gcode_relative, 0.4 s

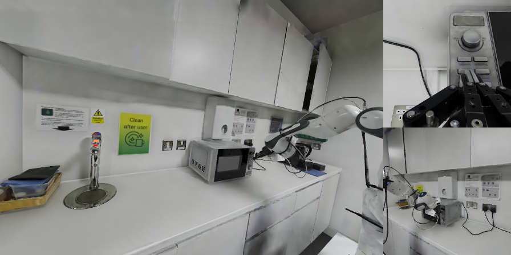R 633 -100 169, 70 -2 -71, 3 100 0, 0. Camera -21 912 461, 85 -51 -9, -50 -86 11

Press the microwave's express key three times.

G91 G1 X8.8 Y-0.5 Z0.1 A0.0 B0.0 C0.0 S0.4
